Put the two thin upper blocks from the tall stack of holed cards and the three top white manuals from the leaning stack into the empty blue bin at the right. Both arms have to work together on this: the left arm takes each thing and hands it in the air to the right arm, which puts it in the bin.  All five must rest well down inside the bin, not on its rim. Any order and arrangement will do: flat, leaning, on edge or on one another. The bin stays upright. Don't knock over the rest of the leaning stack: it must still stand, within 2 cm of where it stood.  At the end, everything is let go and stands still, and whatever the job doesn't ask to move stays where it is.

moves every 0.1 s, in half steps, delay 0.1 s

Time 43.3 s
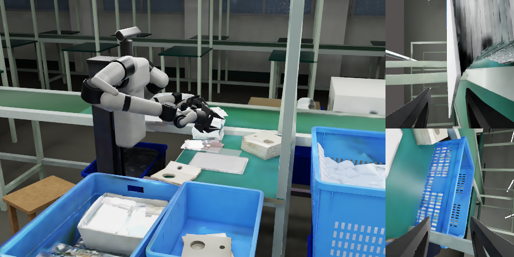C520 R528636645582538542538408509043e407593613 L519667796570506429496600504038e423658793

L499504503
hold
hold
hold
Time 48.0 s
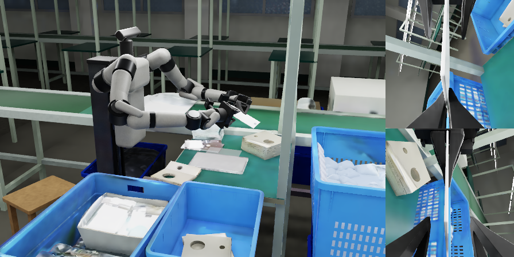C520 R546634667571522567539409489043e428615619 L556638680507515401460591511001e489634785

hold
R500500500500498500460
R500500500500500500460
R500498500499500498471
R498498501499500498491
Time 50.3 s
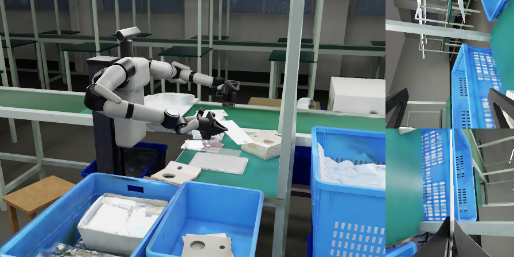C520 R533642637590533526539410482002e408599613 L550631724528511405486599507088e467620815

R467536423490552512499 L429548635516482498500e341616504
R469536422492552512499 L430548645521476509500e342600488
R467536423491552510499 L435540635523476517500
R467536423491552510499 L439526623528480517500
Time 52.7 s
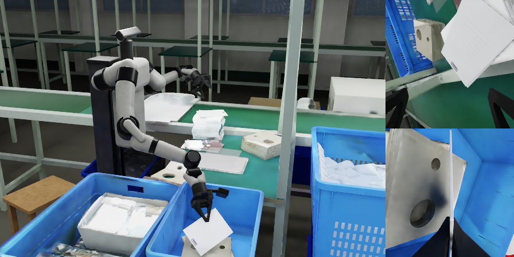C520 R511706570521567429519426436002e433635629 L519644793549564441459577549088e421645807

hold
hold
hold
hold
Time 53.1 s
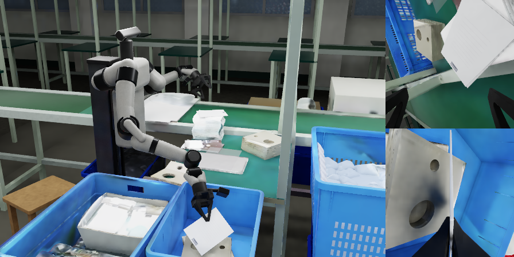C520 R511705570522567429519426435002e434635629 L518644793549564440459577549088e422645807

hold
hold
R500502500500500500540 L522510456492512496500
R500504500500500500540 L543518409484524491500
R498506501501500502540 L556518387482530487500
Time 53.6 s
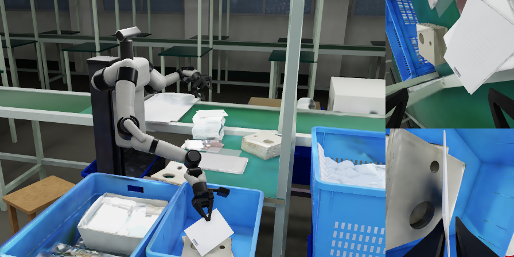C520 R512705570522567429519426435020e434635629 L521646787546561435462579547088e424646807

R497506499501500502529 L558508393482528485500
R497526503517500506516 L559512395482528487500
R496550508536498512506 L559512395482528487500
R496554506544498514500 L560510399480528486500
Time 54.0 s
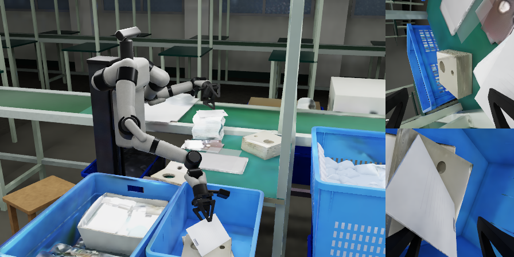C520 R511709570520574435520432429059e436634630 L531651764533548419478588543088e439651804

R500546504541500513500 L560508399480528486500
R498530518534500511500 L540518442488514492500
R499514530529500508500 L520526486496502495500
R495480532512498504500 L503532514
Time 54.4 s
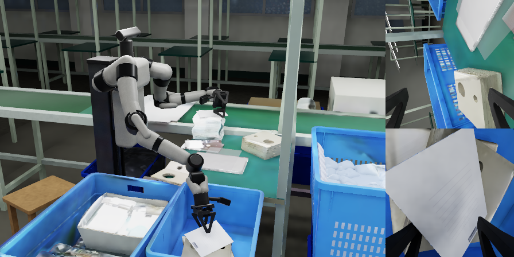C520 R510717572513590458525456414059e441629630 L539655747522537410491593536088e454654797

R488456532 L497532516
R484418514492500501500 L491518521
R479392495487502500500 L489512528
R484372487485502499500 L486510531
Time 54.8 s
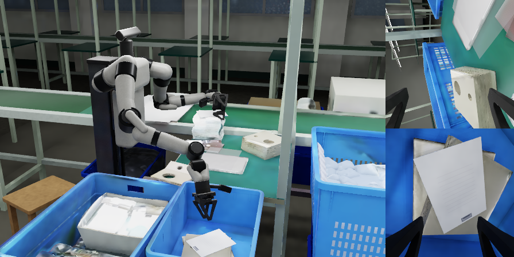C520 R511706579514591460526458413059e435624625 L539658749523536410492593535088e454655796

R490364485484502497500 L487512533e483484528
R489420489489502500500 L489512523e487488522
R486478492 L495514515
R483514500 L498514507
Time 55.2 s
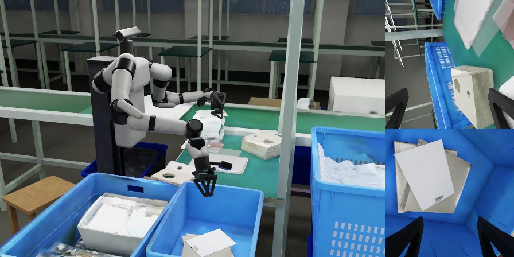C520 R512683577517586453524450417059e430615619 L537658753523535409492594534088e452653799

R484516502 L498514507
R487510500 L498512507
R489508500 L498512507
R492508501 L498512507
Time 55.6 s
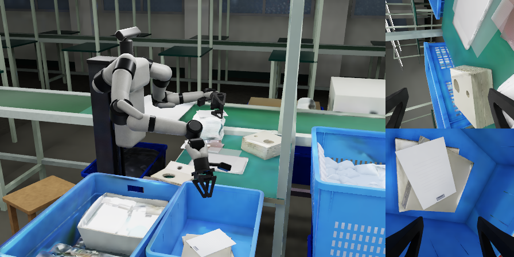C520 R511684577516587453524450417059e430615619 L537658753523535409492594534088e452653799

R494504500 L498510505
R496502500 L500510504
R498500501 L500510504
R500500500 L500508504
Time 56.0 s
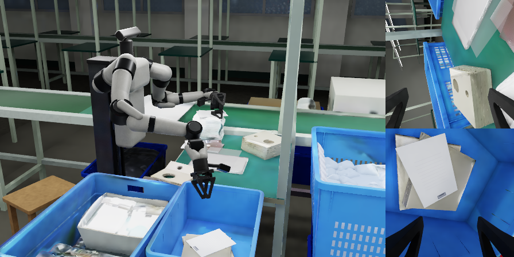C520 R509685577515587453524450417059e429615619 L537658753523535409491594534088e451653799

L500508504
L499508503
R505476526491480493485 L492508514
R507452548484462487485 L486508525
R505442560482454485492 L482510532
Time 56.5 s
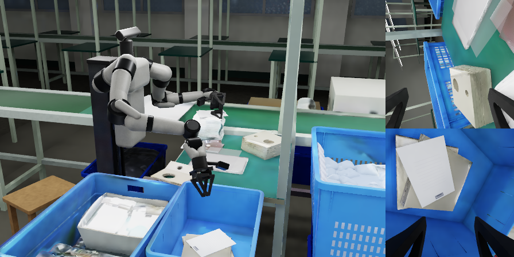C520 R510682581522584451529446421048e426613618 L536658754524535409492594534088e451652800

R497442548480458486500 L482514532
R498440548478458487500 L480514533
R503440554477454485500 L480514533501500502500
R507438553479454484500 L480514533499500503500
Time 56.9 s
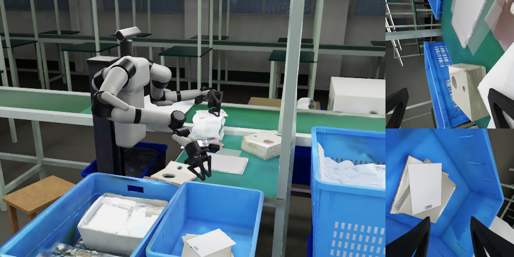C520 R511671593546574451545433441043e413605614 L533657760524535409492594534088e448650803

R507438553481456484500 L480512533497500503500e486484520
R512442555486454484500 L480514533e484482521
R519444561489452483500 L480514533
R521448563494452483500 L487492518510500503500
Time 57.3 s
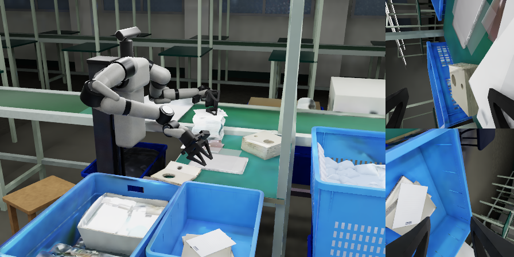C520 R513660605568563462552423464043e405595614 L530657766524532408492595531088e446647807

R524450566496452484500 L495470504515498505500
R527452567498452484500 L477458541519480510500
R530452568500450483500 L457454586521464511500
R530454570501450485500e502478506 L439476610521454518500
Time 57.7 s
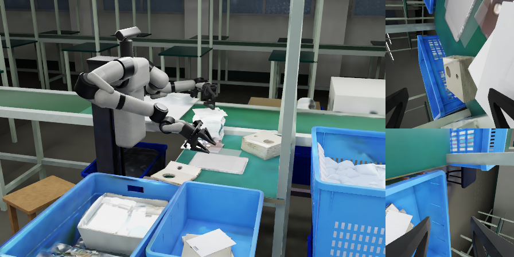C520 R518652620583555489553417482043e402588615 L527650775532544416485590541088e438642812

R532450563500452483500e510486503 L435488605520454520500
R535446566499452481500 L439476606519454516500
R538444573501448480500 L443468611520452514500
R534450573500448483500 L466480564509472507500
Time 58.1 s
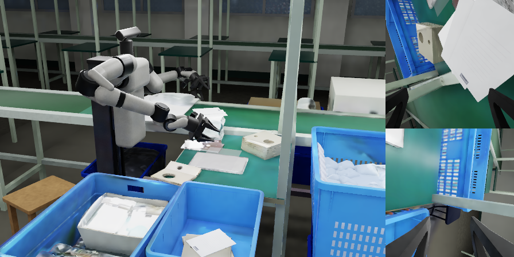C520 R523644634587545519547412498043e403586615 L516646799550562440459578547088e418639811

R530456570501450485500 L490488514499492498500
R519472546501470491500 L503498490e512522487
R510488515499490496500 L504492492e512520487
L505488492
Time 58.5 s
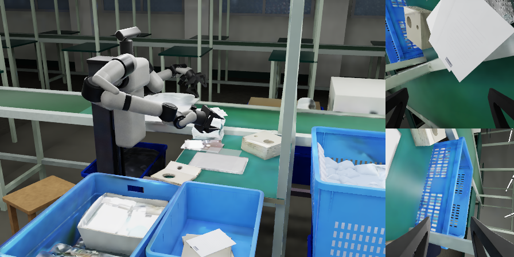C520 R528636645583537543538408507043e407591614 L512645805553566447453575546088e415642808

L504488492
L502494495
L500496496
L501496497
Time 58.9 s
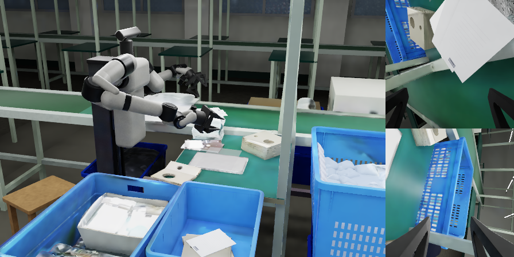C520 R528637645582537543538408507043e407591614 L513644804554564445454577545088e415643807

hold
hold
hold
hold
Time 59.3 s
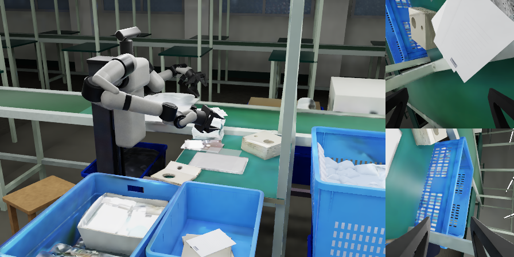C520 R528636645583537542538408508043e407591614 L513644804554564445455577545088e416644806

hold
L500532504484500485460
L497562510467500469460
L494584524459494464464
L496574523460494462484
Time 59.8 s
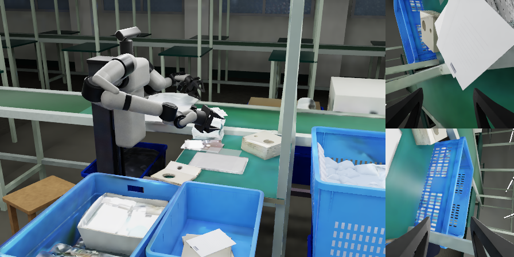C520 R528636645583537542538408508043e407591614 L512652804560548436466588534048e417649802

L503568509463498463500
L508566504464498466500
L508552488472500472500
L509558478474500476500
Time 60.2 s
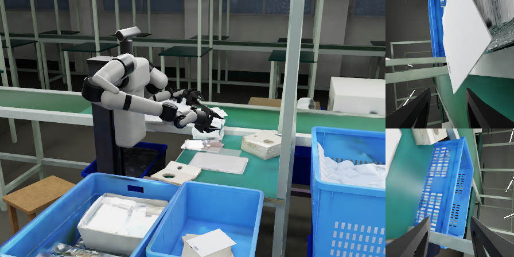C520 R528636645583537542538408508043e407591614 L513662804569522431484598515038e422656796

L514542463478500481500
L520524450484500487500
L515502467493500494500e485502495
L507498495e480488514
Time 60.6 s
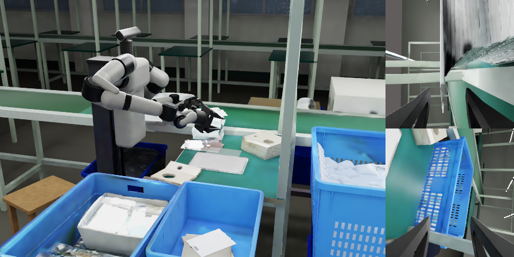C520 R528636645583537542538408508043e407591614 L516669797570506429495600503038e424660791

L495508504
L495510504
L497506503
L498506505
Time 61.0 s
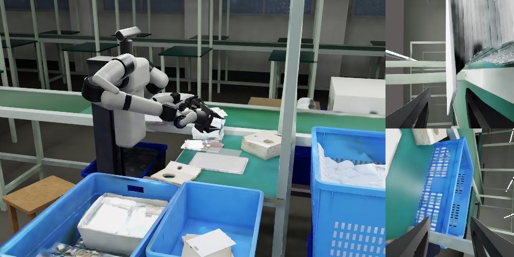C520 R528636645583537542538408508043e407591614 L517668797570506429495600504038e422658792

L499504503
hold
hold
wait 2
R502500506503498501500 L500500500500500500461
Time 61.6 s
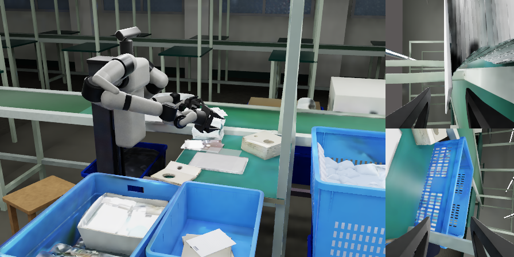C520 R528636645583537542538408508043e407591614 L516668797570506429495600504038e421658792

R505498509506496500500 L500500500500500500461
R507494512508494499500 L500500500500500500475
R507494512509494501500
R505496513510496503500 L503468497503504501500
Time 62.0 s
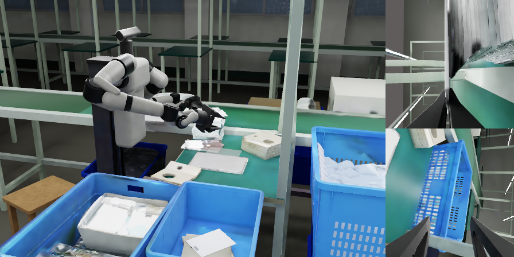C520 R529636646581536545537407508043e409592614 L516668797570506429495600503002e421657794

R505496513511496500500 L506430493505506502500
R505496513511494500500 L523406475508518505500e482428584
R504496511511494500500 L536406459512526508499
R505498513509494501500 L553420429512532510499
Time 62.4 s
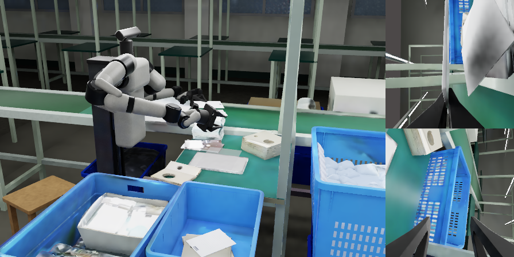C520 R530635648580534550537407504043e410594614 L520655795566510425492599507001e419649803

R505498513509496501500 L561428411512534510499
R505496513511496502500 L563452393511534511499e590468535
R503496514511494502500 L564462386507534508499e601482518
R505498513509494501500 L569458382504532505499
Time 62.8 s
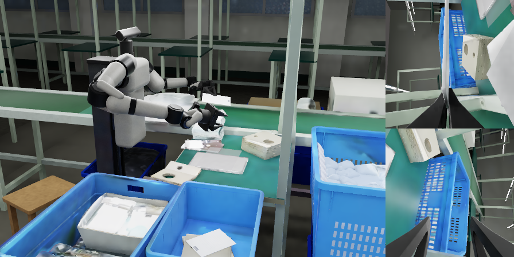C520 R531634650578532554538407501043e412596614 L531645778546522414486598517001e432637815

R505498513509494501500 L574446385505530502499
R505496513511494502500 L566450379503530503499
R505496513511496502500 L557458378501528504499e620428500
R505496513511496500500 L545464374498520505499e602432494
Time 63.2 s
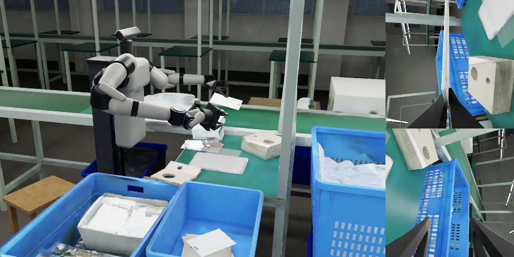C520 R533633652576530558538408498043e414599614 L544640755527526407483596522001e454627818

R505496513511494500500 L537462369496514506499
R504498511509494501500 L524468365492510507499
R505496513509494501500 L521470366492506507499
R505496513511494500500 L523458361487506505499
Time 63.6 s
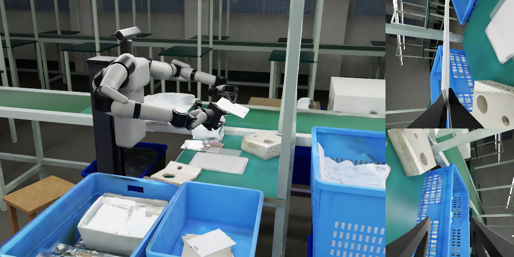C520 R534633654573527562538408495043e416601614 L550641729516526405474594522001e472617814

R504496511511496500500 L522462357484506508499
R505498513511496502500 L522472357485504510499
R505496513511494502500 L519478361485504512499
R523502528507496502500 L518478359485506512499
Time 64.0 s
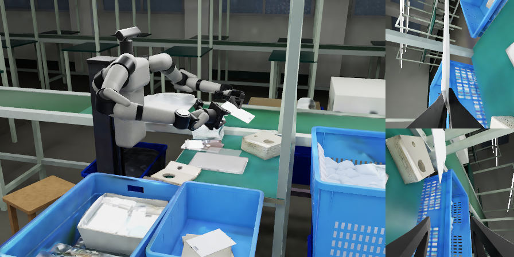C520 R535632656571524566539408491043e419604615 L553640702511521403467593516001e481627801

R542510544 L518478359486506514499
R547514553 L510478411490504508499e532512437
R543514548 L502476465494502500499
R535512536 L506482500
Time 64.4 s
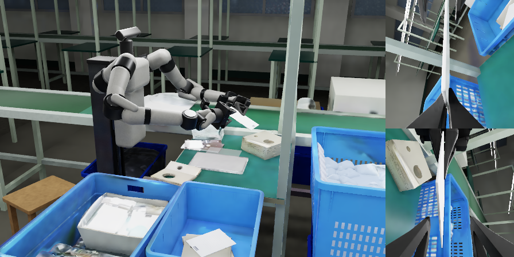C520 R542633663570522567539409489043e425609617 L554639681506515401459590511001e488634786

R526510529 L507488502
R511508517 L504488500
R503506507 L504488500
R500506504 L504490500
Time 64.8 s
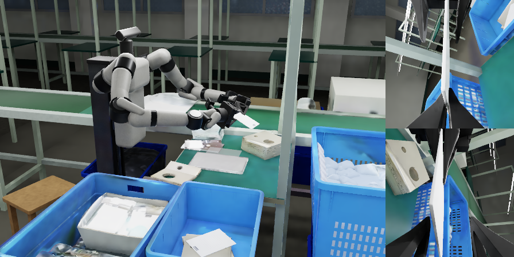C520 R547634667571522567539408489043e429613619 L554638681507515401459591511001e488634786

R499506503 L502492499
R499506503
R497506503
R499506503
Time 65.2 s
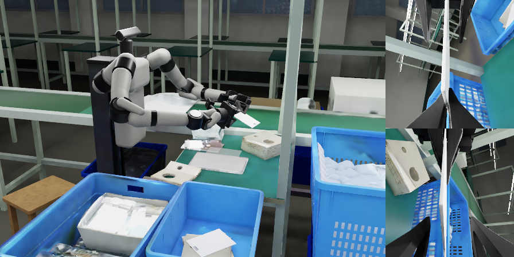C520 R547634667570522567539409489043e429613619 L555637681507515401460591511001e488633786

hold
hold
hold
R498500501500500500460
R500500500500500500460
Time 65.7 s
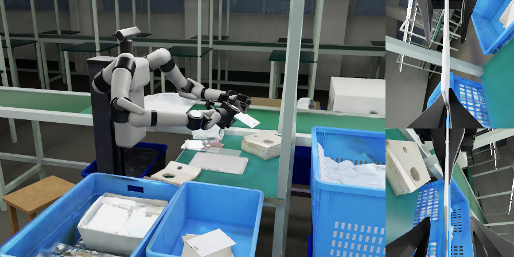C520 R547634667570522567539409489037e429613619 L555637681507515401460591511001e488633786

R500500500500500500470
R500500500500500500490
hold
hold
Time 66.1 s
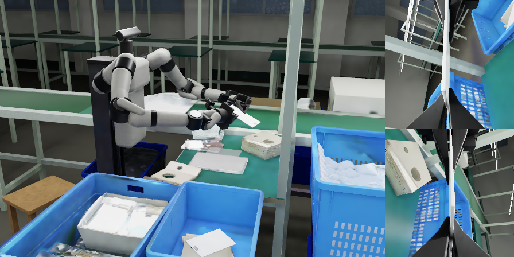C520 R547635667570523568540409489001e429613619 L555637681507514401460591510001e488633786

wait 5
R499500498 L499502498500500500540
R498500494 L499502496500500500540
R476504460498506501499 L495496543501498497540
R456510422496514501499 L490492587500496494540
R449520402496526506499 L485498625501490487540
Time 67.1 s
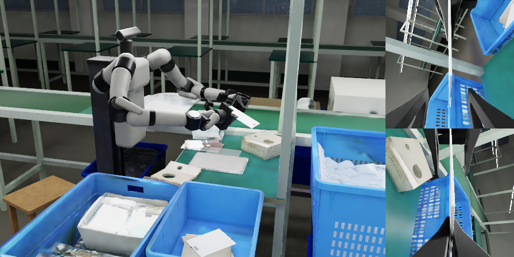C520 R544636663572524565540409490001e426611618 L554635685507514401462592510050e486632790

R452524405494534507499 L478510630503486484532
R459524413490544508499 L463516631503486480516
R461534418489548511499 L462520634504484477505
R464536421489550511499 L458526633507484478500e425416585
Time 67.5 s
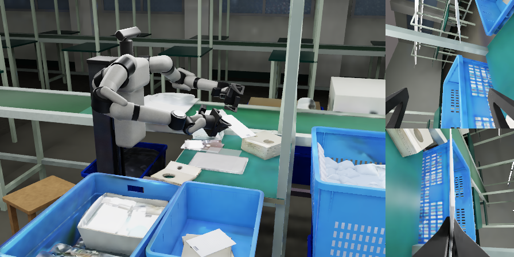C520 R536639644585530543540409485001e414601614 L551632711520511403476597506088e475624808

R466534421491552510499 L455536619508486482500e402500553
R477520455496530506499 L458540577506492493500e417542524
R478520457494530507499 L446546590509488501500e386590508
R473524440492542507499 L447538616513482501500
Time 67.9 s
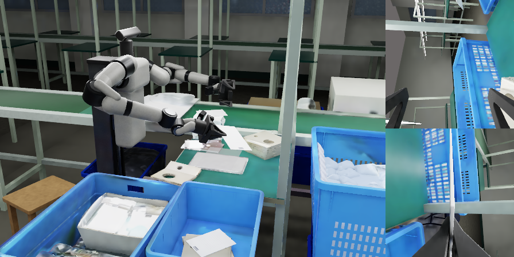C520 R531645631592537515539410479001e408595614 L546634732531514406490599511088e460622818

R466534425491550510499 L449526632517478506500
R468530425488550509499 L446532629525478514500
R467532429489550511499 L444530630528478517500e398546474
R469532435491550510499 L441530629529478519500e412540471
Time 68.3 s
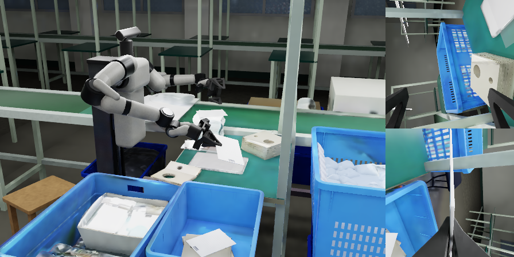C520 R525650615588542479536411473001e407595614 L535638756541531414483595526088e437634817

R471532438492548507499 L446522631528476517500
R470536436492548507499 L446516629530478517500
R470544432495548510499 L442528624530478519500e449512478
R472550431495548510499e524586508 L440526627530478519500e461520474
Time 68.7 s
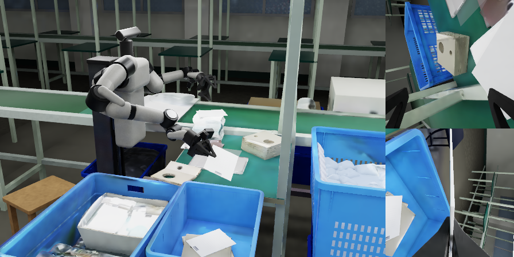C520 R518657602572545448532411467002e411602614 L524643782547555431467584544088e423637814

R481558432502546510499e526596514 L465508577516486509500
R479588437511544513499 L492494524
R479612437521540516499 L502496493
R488608434524538512499 L500496496e515530482
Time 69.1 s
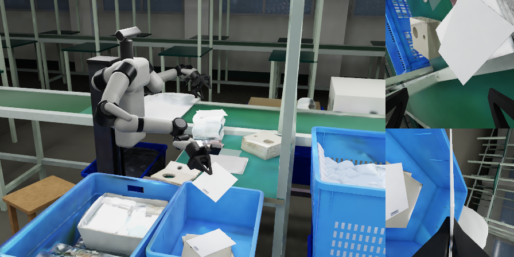C520 R514670586548551428527414457002e418617617 L518645796549565442457576549088e419640810

R495602440523534511499e549562533 L500496496e518534479
R497602452521528509499e550558537 L503490497
R500596466515520505499 L501496497
R497594475514514503499
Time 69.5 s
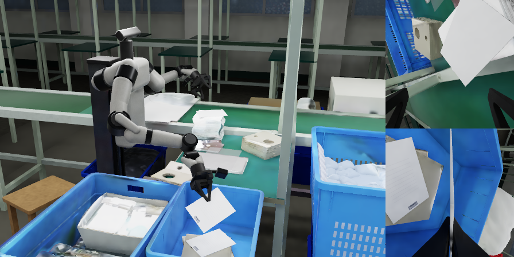C520 R511689573526563427521422440002e427628623 L518645795549564441458577548088e420643809

R503578486509506501499
R504570492
R504544500
R501518504 Le505510492
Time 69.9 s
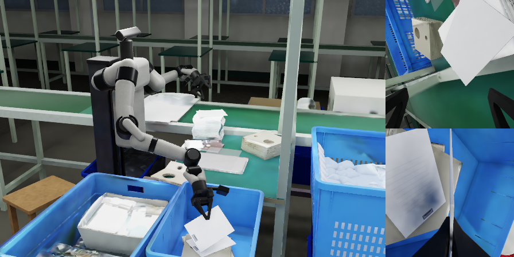C520 R511704569522567429520426436002e433634628 L518644795549564441458577549088e421643808

R504500500 Le504510492
R507494497
R506494498
R508494499
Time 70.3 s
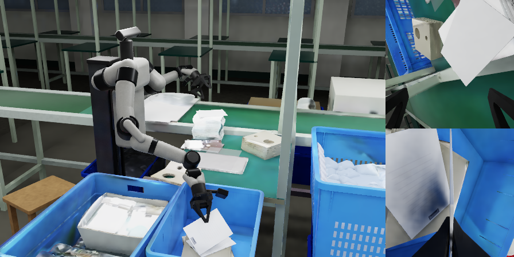C520 R510706570521568429520426435002e433635629 L518645795549564441458577549088e421644808

R504498500
hold
hold
hold
